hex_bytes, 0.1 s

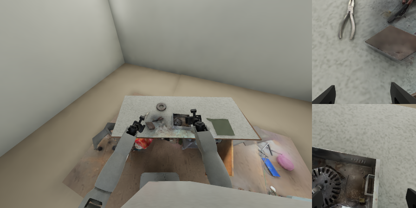R 342 728 434, 8 61 79, 98 -17 3, 89. L -144 787 379, 13 79 60, 89 18 -43, 60. Base. Camera 956, 0 77 63, 100 -1 0

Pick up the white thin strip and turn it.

80080080080080080002A8098A08097877CB8A7708800800800
